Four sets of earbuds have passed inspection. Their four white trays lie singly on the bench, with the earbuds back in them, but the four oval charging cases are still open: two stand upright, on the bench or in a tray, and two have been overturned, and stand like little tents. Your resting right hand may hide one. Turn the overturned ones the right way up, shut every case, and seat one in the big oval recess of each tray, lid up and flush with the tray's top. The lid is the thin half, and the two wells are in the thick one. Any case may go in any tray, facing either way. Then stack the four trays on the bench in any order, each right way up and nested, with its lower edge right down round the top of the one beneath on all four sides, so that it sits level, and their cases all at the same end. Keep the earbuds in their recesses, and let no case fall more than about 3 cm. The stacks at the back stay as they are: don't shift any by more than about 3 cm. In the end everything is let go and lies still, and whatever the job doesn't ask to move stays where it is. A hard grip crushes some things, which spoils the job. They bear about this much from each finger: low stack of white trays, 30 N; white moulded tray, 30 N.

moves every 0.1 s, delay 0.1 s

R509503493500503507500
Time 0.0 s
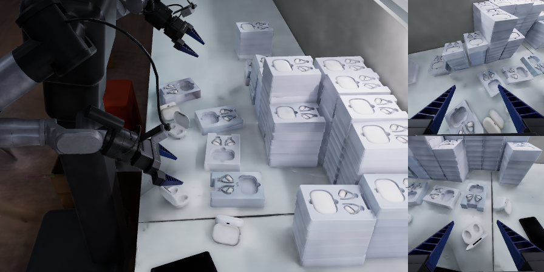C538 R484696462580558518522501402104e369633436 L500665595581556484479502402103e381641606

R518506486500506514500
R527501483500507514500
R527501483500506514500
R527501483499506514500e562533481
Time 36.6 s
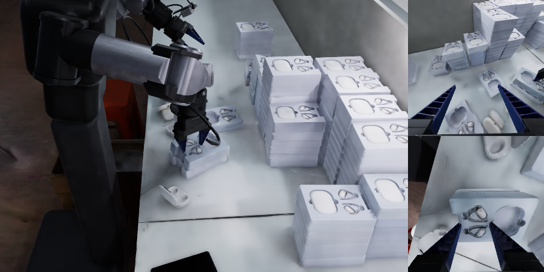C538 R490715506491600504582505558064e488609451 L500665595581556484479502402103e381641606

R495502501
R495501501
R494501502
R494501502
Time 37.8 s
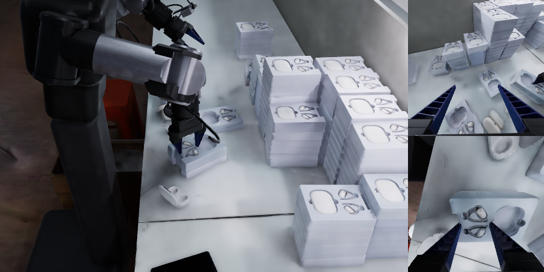C538 R488718506498600502582501558064e488611453 L500665595581556484479502402103e381641606

R496506502
R497503502
hold
hold
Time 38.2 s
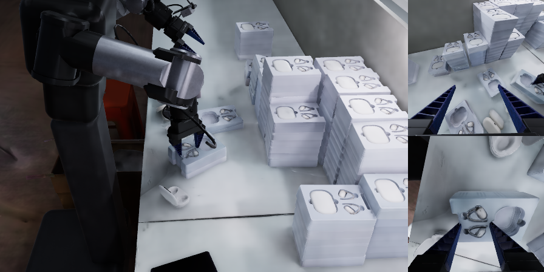C538 R488719507500600501581499558064e487614454 L500665595581556484479502402103e381641606

hold
R499501500500500499514
R499501500500500499508
R498501500500500500505
hold
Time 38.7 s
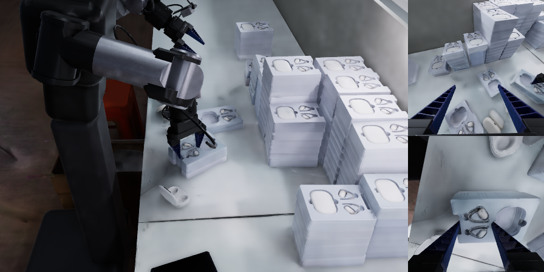C538 R487720507501600501582499558073e487614454 L500665595581556484479502402103e381641606

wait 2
R501495500
R501491500
R502482500
R502475500
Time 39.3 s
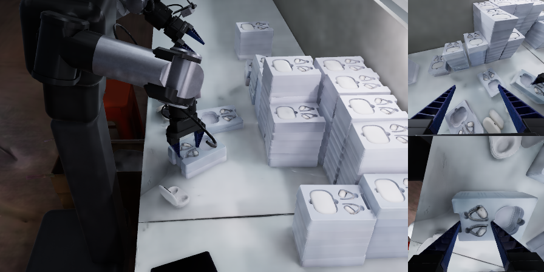C538 R487717507500600501582499558073e487612453 L500665595581556484479502402103e381641606

R502474489498499501500
R501476477495497503500
R502486483496498502500
R502495496
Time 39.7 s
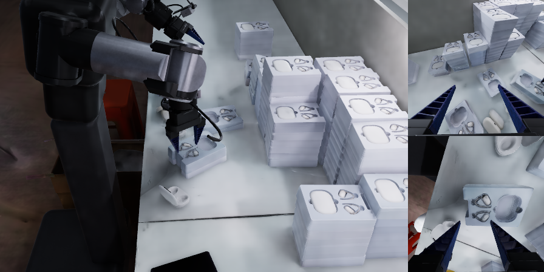C538 R487708501497600497580504559073e489606450 L500665595581556484479502402103e381641606

hold
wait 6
R501502492499499501500e500499496
R499507472495496505500e499499490
R494513447490494509500e498498482
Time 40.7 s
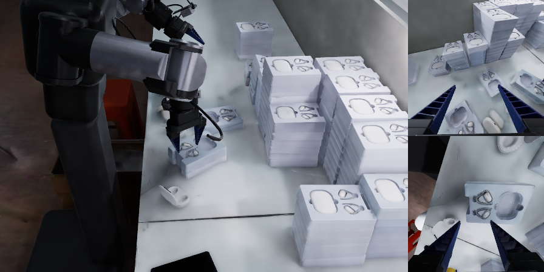C538 R487708498496600495579507561073e489605448 L500665595581556484479502402103e381641606

R490515432488493512500e496498477
R486513430489494514500e495498476
R487509440491496513500e495498479
R490505461495498508500e497499487
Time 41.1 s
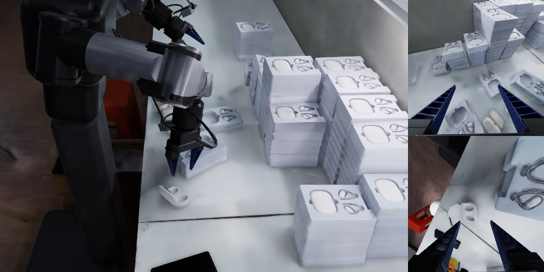C538 R483713473480596479569529566073e487604440 L500665595581556484479502402103e381641606

R495502484498499503500e499499494
R497501497
hold
hold
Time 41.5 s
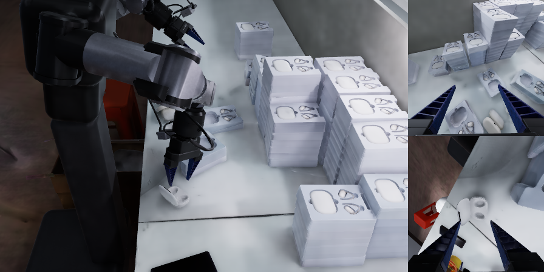C538 R481714466476594476567534566073e487604437 L500665595581556484479502402103e381641606

hold
R497504499500500501530
R496508497500500500530
R497509496500500500519
R496509497e494516492
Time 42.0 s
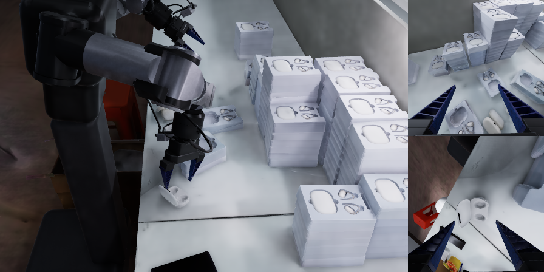C538 R480715465476594476566534567100e486605437 L500665595581556484479502402103e381641606

R497509497500499500500e493518491
R496509497
R498507497
R499507498
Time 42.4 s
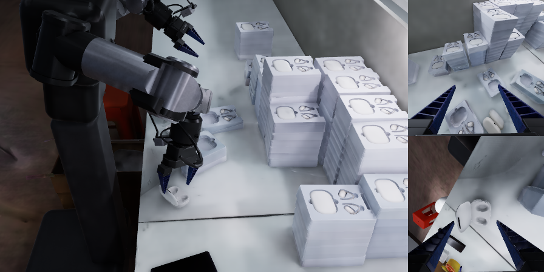C538 R479719464476594475565534567102e485610435 L500665595581556484479502402103e381641606

R498509497
R498510497e495512496
R498509497e495512496
R498507499
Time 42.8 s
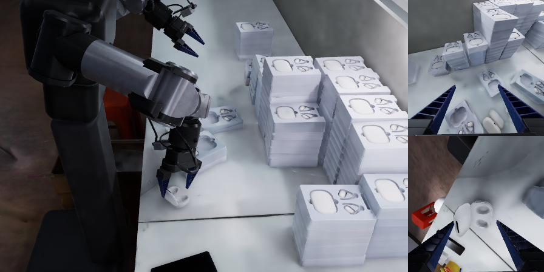C538 R478722463476594475565534567102e484613434 L500665595581556484479502402103e381641606

R500505499
R499505500
R499506499
R499506498
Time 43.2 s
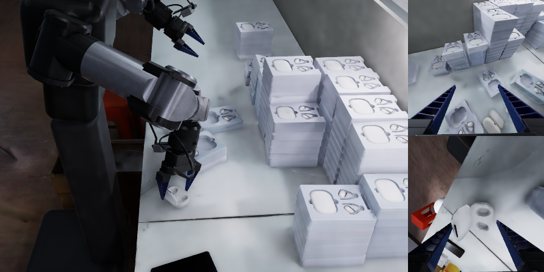C538 R477724463476594476566534567102e483615434 L500665595581556484479502402103e381641606

R499504498
R500502499
Re497505498
Re498504498
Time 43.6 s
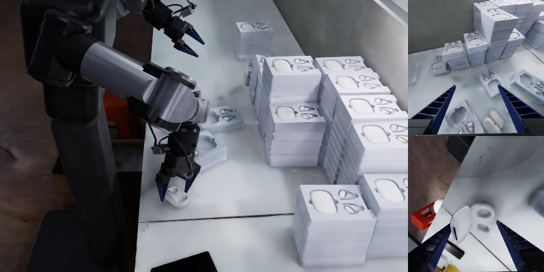C538 R477725462476594475566534567102e482616434 L500665595581556484479502402103e381641606

hold
hold
hold
R500500500500500500460
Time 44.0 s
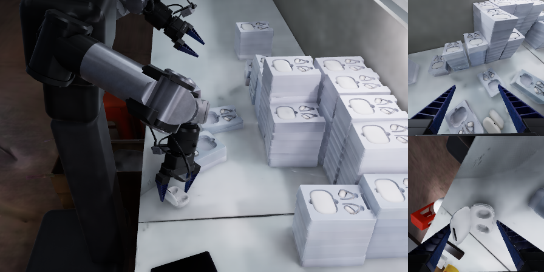C538 R477726462476594476565534567102e482616433 L500665595581556484479502402103e381641606

R500500500500500500460
R500500500500500500460
R500500500500500500477
R500500500500500500489
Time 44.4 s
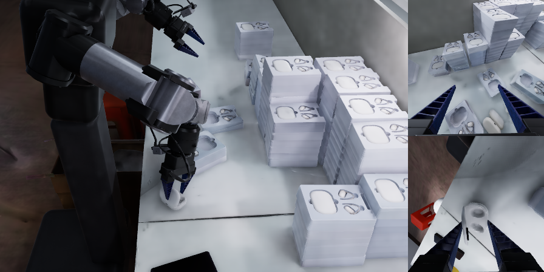C538 R477726462476594476566534567054e482616433 L500665595581556484479502402103e381641606

hold
hold
hold
hold
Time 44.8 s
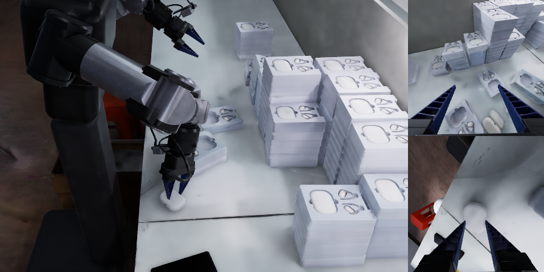C538 R477726462476594476566534567048e482616432 L500665595581556484479502402103e381641606

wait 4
R499501499505500495532
R499502498510500491532
R493502498511499491520
R492503499511499490500
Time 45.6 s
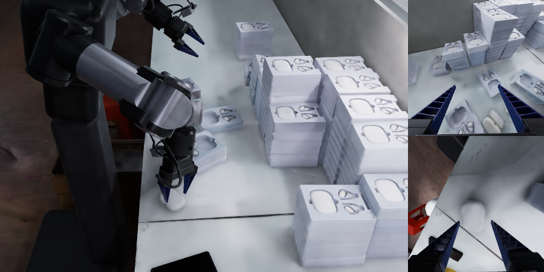C538 R478726462485598484568522570077e479615426 L500665595581556484479502402103e381641606

R491504499511500491500
R491504498510500493500e476505470
R493503500507500495500e479507477
R495502502504500498500
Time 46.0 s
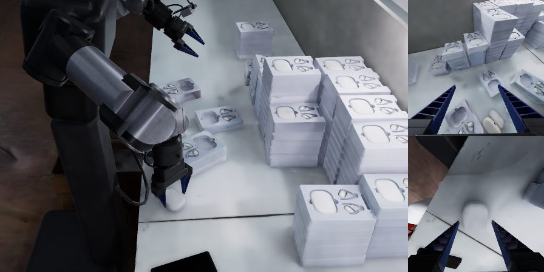C538 R477728461499600497570503572079e472614415 L500665595581556484479502402103e381641606

R498500503
hold
hold
R499500502
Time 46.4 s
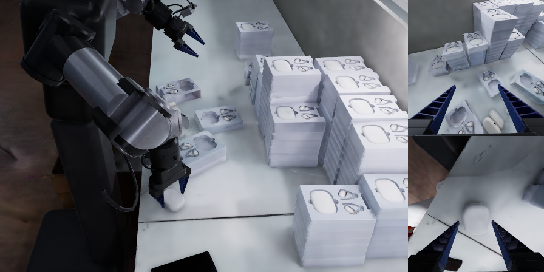C538 R476728461500600500570500572079e470615412 L500665595581556484479502402103e381641606

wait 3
R499500500500500500460
R500500500500500500460
R500500500500500500460
R500500500500500500460
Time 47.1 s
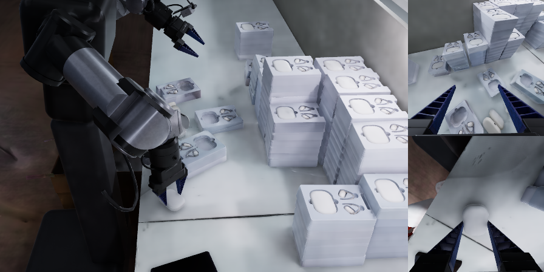C538 R476728461500600500569500572056e470615412 L500665595581556484479502402103e381641606

R500500500500500500460
R500500500500500500460
R500494500
R500488500
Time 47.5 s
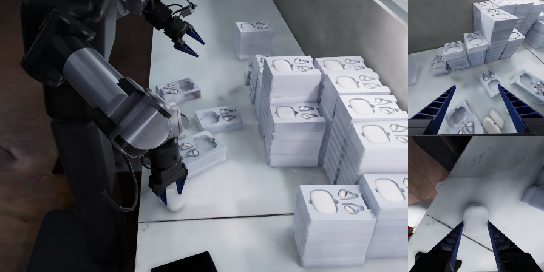C538 R476727461500600500569500572056e470615413 L500665595581556484479502402103e381641606

R512479509500501499490
R523474520500502499490
R530471527500502498490
R529471526500502498490
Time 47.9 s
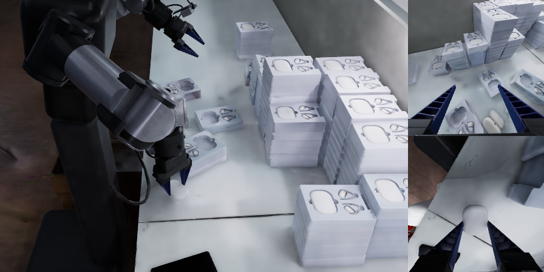C538 R480719466500600500571500570056e473611415 L500665595581556484479502402103e381641606

R529471525500502498490
R530471525500502498490
R519483516
R509494506
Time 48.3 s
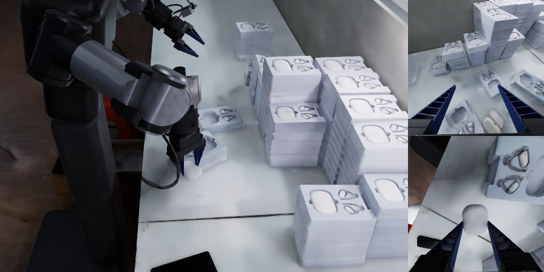C538 R491709475501600500573499568056e479607421 L500665595581556484479502402103e381641606

hold
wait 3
R503500504e501501503
R510502515501501500490e505505512
R518504530502503500490e510509524
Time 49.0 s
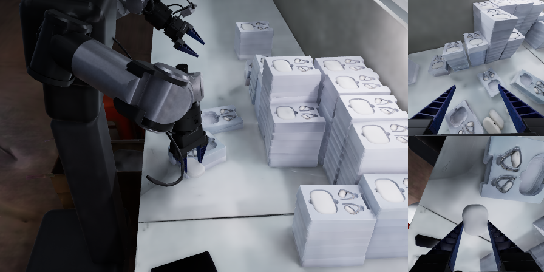C538 R493708477501600500573499568056e480607424 L500665595581556484479502402103e381641606

R523504544502505500490e513512536
R523503554503506501490e513514544
R519501559504506503490e511513548
R513499559504506504490e507511547
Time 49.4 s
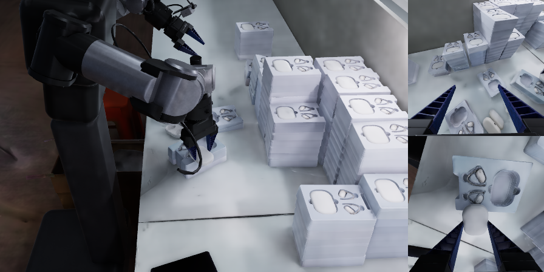C538 R500710496499600503578499563056e485612438 L500665595581556484479502402103e381641606

R508498554504506503490e504509544
R503498543503505503490e501507534
R501498526502503502490e500504522
R501499510e500501509
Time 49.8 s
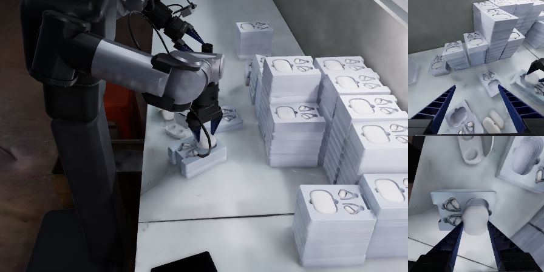C538 R502709516494600508582500558056e486616453 L500665595581556484479502402103e381641606

R501499501
hold
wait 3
R501502500
R500505500
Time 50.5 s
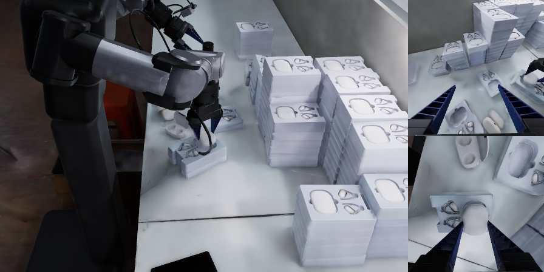C538 R502709517494599509582500557056e486616455 L500665595581556484479502402103e381641606

R500506500
R499507501
R499505501
R499506500
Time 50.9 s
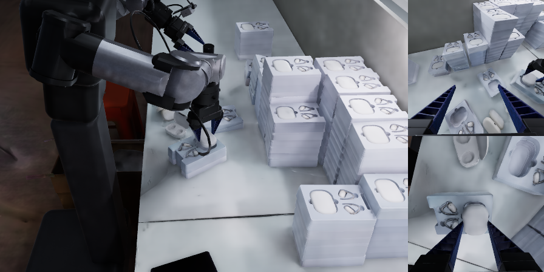C538 R502711518494599509582499557056e486617456 L500665595581556484479502402103e381641606

R499506500
R499507500
R499507501
R499506500
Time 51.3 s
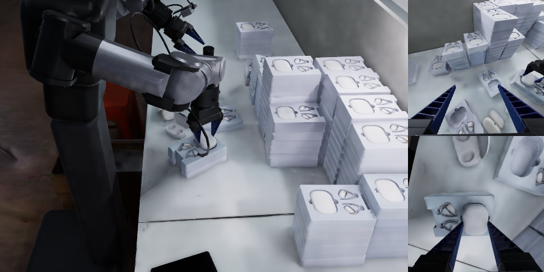C538 R502713518495599509582499557056e486618456 L500665595581556484479502402103e381641606

R500504498
R502502496
R502504497
R501506498
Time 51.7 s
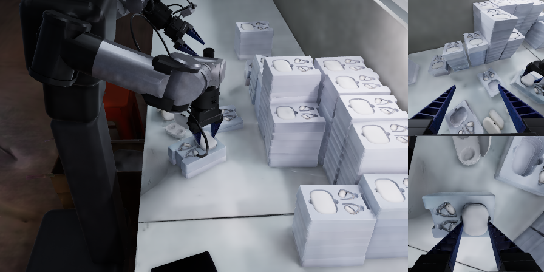C538 R503714517494599509582499557056e486618456 L500665595581556484479502402103e381641606

R499505499
R499505499
R500505500
R499506500497500499490e500499510
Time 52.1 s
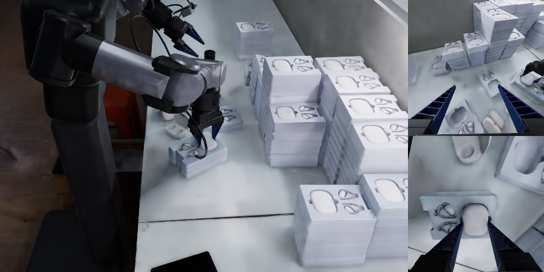C538 R503716517494599509582499557056e485619456 L500665595581556484479502402103e381641606

R499507500495500497490
R500504501496500498490
R500503500496500498490
R501503500495500496490
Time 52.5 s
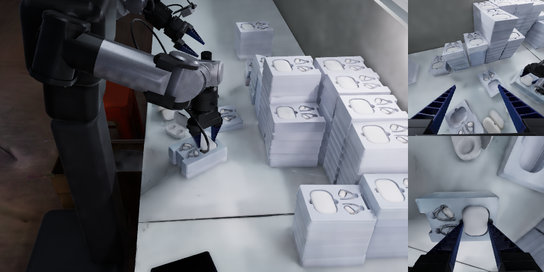C538 R503718517497600504582500557056e485619460 L500665595581556484479502402103e381641606

R499502501496500497490
hold
hold
hold
